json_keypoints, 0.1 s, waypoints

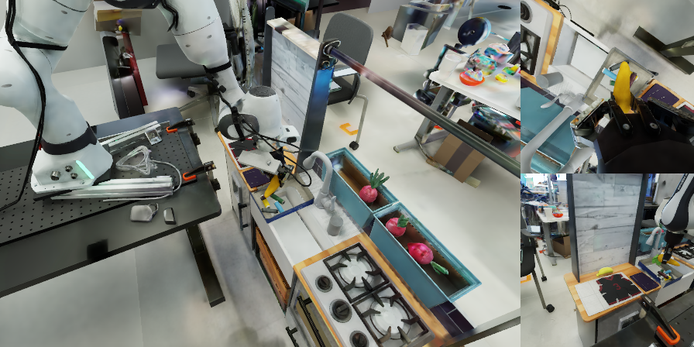R 558 -204 92, 11 -14 -98, -58 80 -18, 31. Camera 272 -754 811, 25 63 -74, 93 -38 0
{"arm": {"points": [544.2, -187.8, 210.3, 572.3, -224.5, 96.7, 542.8, -184.1, 87.7]}}

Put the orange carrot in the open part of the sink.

{"arm": {"points": [556.0, -267.6, 210.4, 574.1, -292.2, 94.0, 562.2, -276.2, 90.5]}}
